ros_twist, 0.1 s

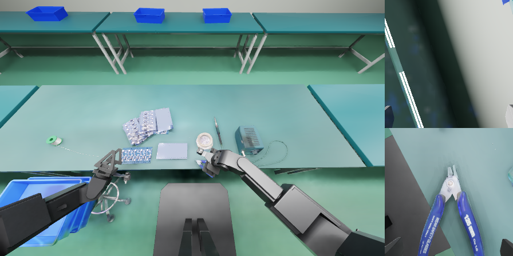R 362 -62 86, 15 31 -94, 89 -45 0, 78. L 383 369 199, 89 -35 28, 39 31 -87, 89. Base. Camera 220 26 702, 50 -1 -87, 0 -100 1

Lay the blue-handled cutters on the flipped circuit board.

right_twist: {linear: {x: 0.030, y: -0.037, z: -0.099}, angular: {x: -0.05, y: -0.08, z: -0.03}}
right_gripper: {position: 0.079}
left_twist: {linear: {x: 0.000, y: 0.000, z: 0.000}, angular: {x: 0.00, y: 0.00, z: 0.00}}
left_gripper: {position: 0.090}
cmd_vel: {linear: {x: 0.000, y: 0.000}, angular: {z: 0.00}}
